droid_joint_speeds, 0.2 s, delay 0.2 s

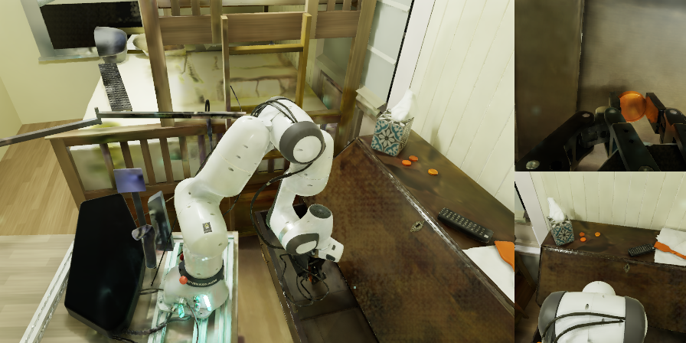R joints 19 32 -3 -153 -6 189 6, 361 114 -62, 3 1 -100, -30 95 0, 30. Camera 129 -658 1015, 3 80 -60, 100 -4 0

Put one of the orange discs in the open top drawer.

[0.00, 0.13, 0.00, 0.06, 0.00, 0.07, 0.00, 1.00]
